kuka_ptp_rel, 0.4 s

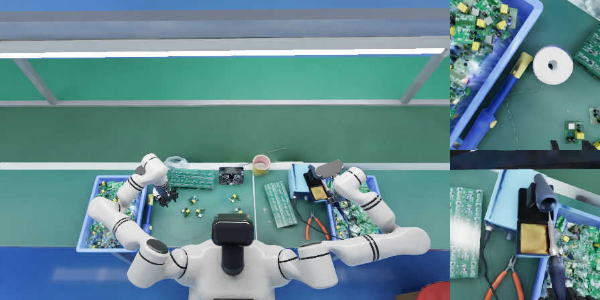R joints 17 45 -87 -114 -98 -101 197, 276 -418 213, 19 -20 -96, 27 -93 24, 19. L joints -42 -74 100 101 105 113 -262, 295 266 143, 0 0 -100, 57 -82 0, 33. Camera -149 9 1279, 53 2 -85, 1 -100 -1

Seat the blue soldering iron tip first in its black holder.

R: PTP_REL {A1 10.25, A2 2.61, A3 -7.32, A4 8.95, A5 -1.22, A6 -2.78, A7 -2.39}
R: GRIP(0.0)
L: GRIP(34.3)
